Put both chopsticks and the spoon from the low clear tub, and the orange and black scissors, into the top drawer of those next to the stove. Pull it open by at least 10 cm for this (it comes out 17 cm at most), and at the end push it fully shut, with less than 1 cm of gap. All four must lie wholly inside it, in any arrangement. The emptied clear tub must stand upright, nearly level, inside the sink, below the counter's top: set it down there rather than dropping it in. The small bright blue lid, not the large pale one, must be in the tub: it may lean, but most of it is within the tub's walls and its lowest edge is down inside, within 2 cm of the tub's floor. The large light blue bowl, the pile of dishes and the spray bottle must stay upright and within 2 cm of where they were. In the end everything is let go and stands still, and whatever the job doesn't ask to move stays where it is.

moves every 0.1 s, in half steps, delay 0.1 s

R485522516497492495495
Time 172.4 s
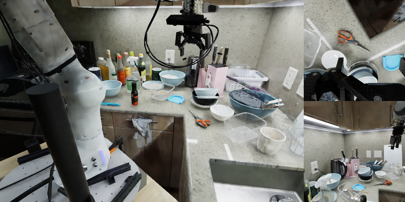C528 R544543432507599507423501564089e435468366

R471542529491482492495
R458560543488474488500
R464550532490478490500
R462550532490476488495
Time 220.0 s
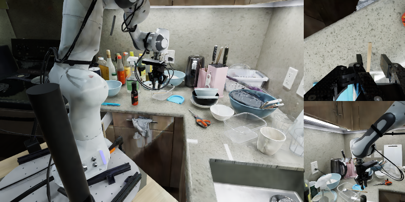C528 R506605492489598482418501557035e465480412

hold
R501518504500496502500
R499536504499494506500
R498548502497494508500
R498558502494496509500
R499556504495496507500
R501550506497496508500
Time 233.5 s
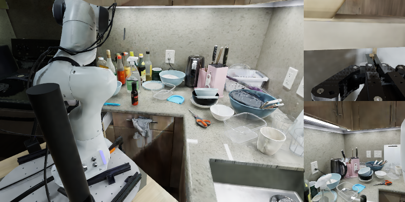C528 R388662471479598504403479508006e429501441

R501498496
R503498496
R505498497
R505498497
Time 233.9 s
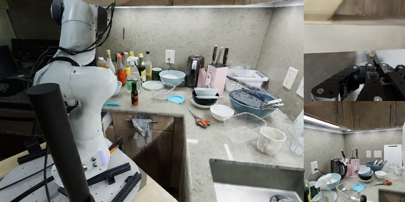C528 R387663471479598504403479508006e428501440

R503498496
R503498496
R500496498
R500496498
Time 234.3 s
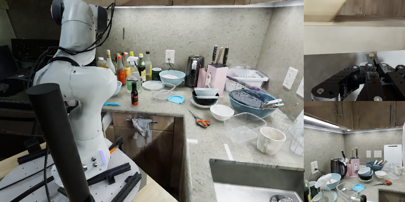C528 R388663470480598504403479508006e428501440

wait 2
R500496500500500500514
R500496500500500500513
R500496500500500500512
hold
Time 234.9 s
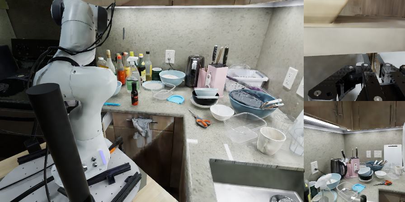C528 R388663470480598504403479508017e428501440

hold
hold
hold
hold
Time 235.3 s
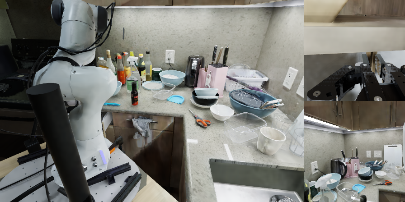C528 R388662470480598504403479508018e428500440

hold
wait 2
R506472499
R513442498
R521418498
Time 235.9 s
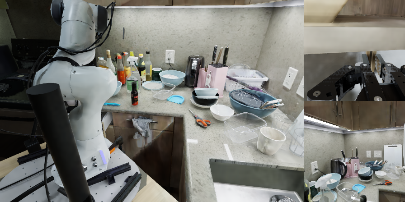C528 R388661470479598504403479509018e429499439

R531404495
R541402495501500494500
R550404494501500492500
R558410496502500488500
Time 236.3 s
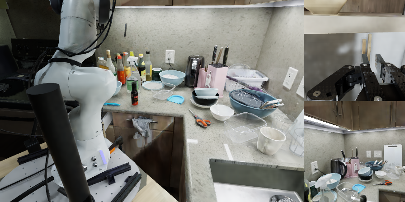C528 R391649471479598505403479510018e434489431

R562412497502502486500
R569410502503502484500
R574408505503504484500
R584402507503504482500
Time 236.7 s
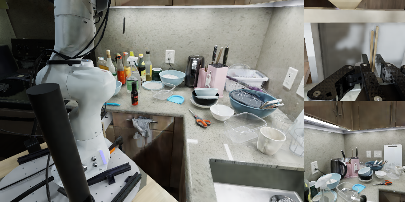C528 R399637472484599507402484511018e436479418

R596396509503504482500
R606390510503504482500
R611384513503504482500
R615380514503504484500
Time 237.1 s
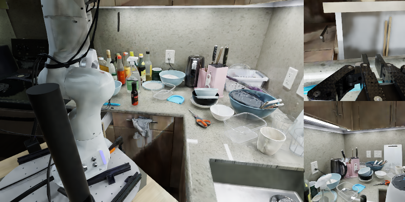C528 R413624473492599508402491516018e436471400

R615378516502504486500
R618380521500504490505
R620384523499504492505
R620388533497504493506
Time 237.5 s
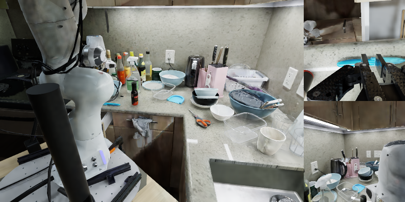C528 R430608475499600508402498520021e432468382

R620392543496504497500
R609410548494504499500
R603426550494502499500
R595440551492502499500
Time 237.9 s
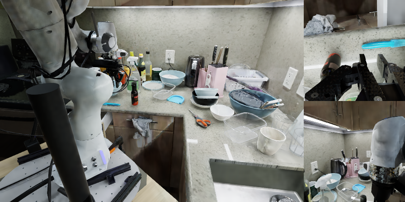C528 R447594478501600507403499525025e430467374

R567460544494498499500
R569470549492498501500
R574476554491500503500
R587476560489502502500
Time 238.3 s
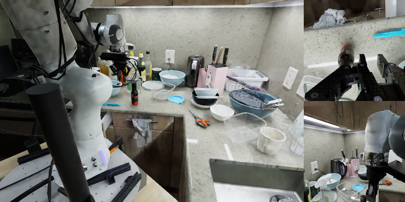C528 R457587482502600506404500528025e431467375

R576484556491500503500
R579492560489500504500
R582498563489500504500
R593500569489500504500
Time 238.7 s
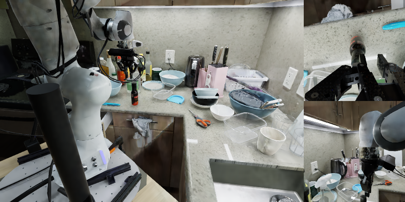C528 R466584486501600503405500531025e435467381

R578502562491500503500
R582510563489500502500
R586518566489500502500
R595520569489502502500
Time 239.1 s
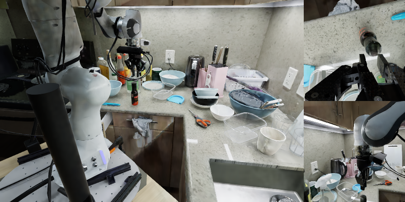C528 R476583492499600500406499534025e441468389

R581520561491502503500
R585528562491502503500
R587536562489502502500
R594540565489502502500
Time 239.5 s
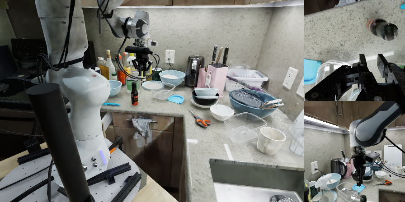C528 R486585498498600498407499537025e448470397

R581536557491500503500
R583544559492502501500
R587550560490502500500
R593554563490502500500
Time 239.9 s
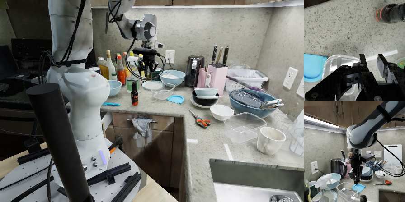C528 R495589504496600495408498539025e455474406

R580548555492502501500
R580556553492502501500
R582562551490504498500
R584566551490504498500
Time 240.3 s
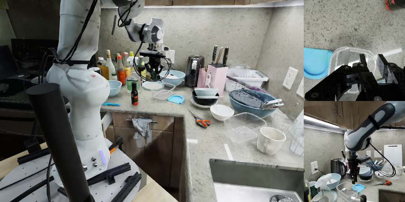C528 R502594509495600494409498541025e461479413

R575560548490504498500
R564564540490504498500
R555562534490504498500
R548560527490506498500
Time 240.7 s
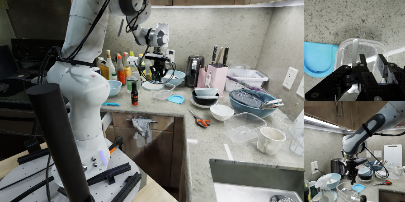C528 R511601513493599491410498543025e467486420

R543554522490506498500
R539548519492506497500
R535542518492504497500
R534538516493504495500
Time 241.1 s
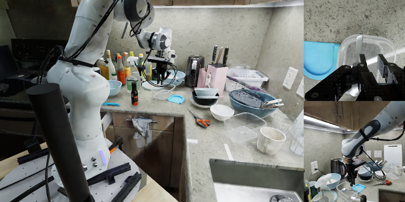C528 R513607515492599489411497546025e470491424

R532536514493502495500
R532538514493502495500
R532538512492502497500
R529532511492502497500
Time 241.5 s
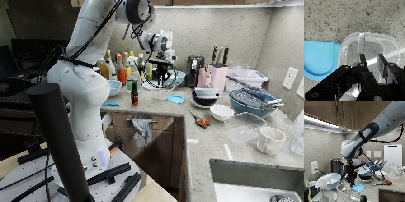C528 R515609516491599489412498547025e472493426

R527528511493502495500
R525524508495502495500
R523520508495502495500
R523520508495500495500
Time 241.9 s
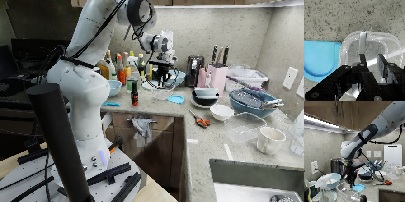C528 R515610516491599488412497547025e473494427

R523520508495500495500
R519518507495500495500
R513514508
R507508507
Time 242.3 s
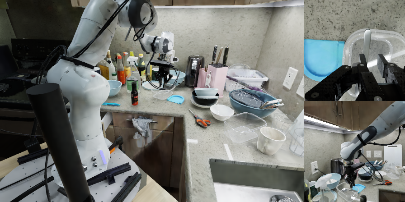C528 R518612517492599486412500548025e473496428

R501500504
R500496502
R498494498
R499494496
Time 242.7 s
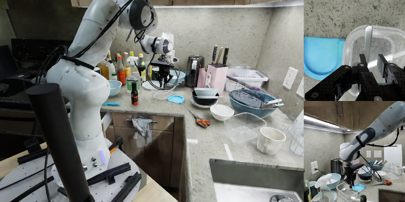C528 R518613518493599485412501548025e474498429

R499496496
R499498496
R497498495
R497498495
R497498495
R497498495
R494514489498500502506
R489532484495502503506
R487544481493502505500
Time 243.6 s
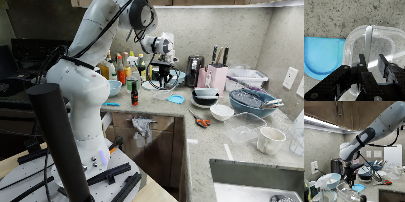C528 R518613518493599485412501548027e474498429

R489554484493502505500
R493550491495502505500
R497546495
R498534502
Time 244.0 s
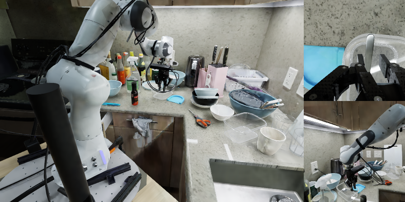C528 R517619514491598481412501548031e474499430

R499524506
R501516508502500500469
R502512511502500500469
R502512511502500500473
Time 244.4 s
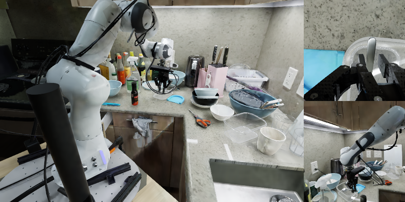C528 R516621513490598480412501548023e475500431

R502512511502500500482
R502512511502500500488
R502512511502500500488
R502512511502500500488
R503512509
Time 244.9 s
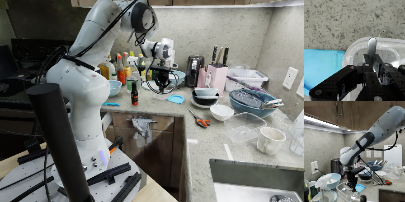C528 R516621514490598480412501548012e475501431

R501512506
R501512504
R499512504
R493492493
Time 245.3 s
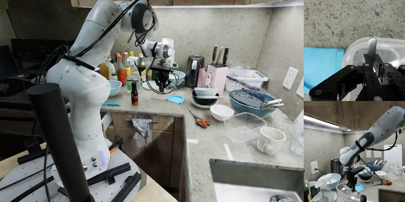C528 R517621514490598481412501548012e475501431

R489474482
R484442475502500498490
R481410470505498497490
R475404457515492505490
R470406442524486516490
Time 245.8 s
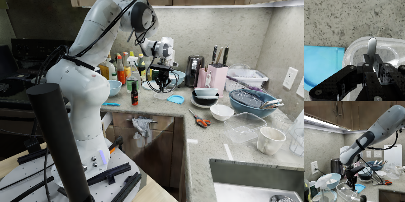C528 R517618515491598482412501548012e474499430

R458426414529482521490
R455444388531482522490
R452456378529482517490
R453462396520486512490
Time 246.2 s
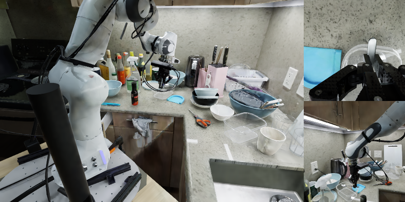C528 R514611509483598495410487541012e473490421

R452464404517488507490
R451464418513490504490
R454468425514490502490
R460468428512490502490
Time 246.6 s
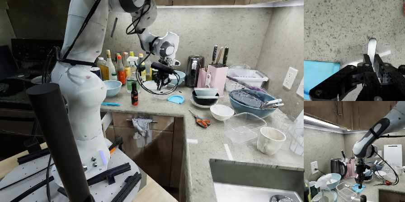C528 R511610500479598502409479536012e470483413

R467470433510492502490
R470470440508494501490
R473472447508494501490
R474472451506494501490
